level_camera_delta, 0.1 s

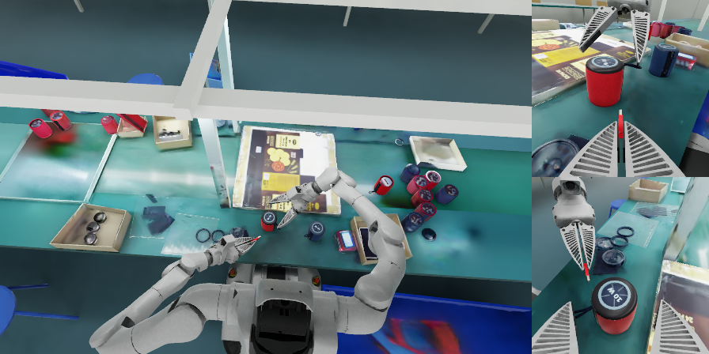R 66 1240 563, -71 67 -22, -31 -1 95, 117. L -39 1291 450, 71 52 48, 60 -9 -79, 6. Camera 1336, 2 85 53, 100 -2 0

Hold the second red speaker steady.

R486538490499500499490 L500500500500500500494
